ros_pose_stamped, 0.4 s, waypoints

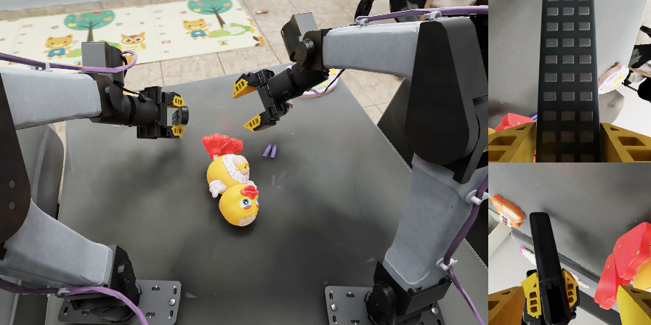R 377 29 131, 3 75 -66, -79 -39 -48, 62. L 360 174 115, 53 -54 -65, 77 -1 64, 40. Camera -70 26 551, 58 0 -81, 3 -100 2
right_pose: {position: {x: 0.3769, y: 0.0294, z: 0.1306}, orientation: {x: -0.815, y: 0.404, z: 0.168, w: 0.379}}
right_gripper: {position: 0.0617}
left_pose: {position: {x: 0.3597, y: 0.1736, z: 0.1151}, orientation: {x: 0.709, y: 0.569, z: 0.042, w: 0.414}}
left_gripper: {position: 0.0396}

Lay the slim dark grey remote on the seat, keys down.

right_pose: {position: {x: 0.4383, y: 0.0550, z: 0.1426}, orientation: {x: -0.761, y: 0.323, z: 0.196, w: 0.528}}
right_gripper: {position: 0.0626}
left_pose: {position: {x: 0.4146, y: 0.1390, z: 0.1591}, orientation: {x: 0.665, y: 0.482, z: -0.021, w: 0.570}}
left_gripper: {position: 0.0000}
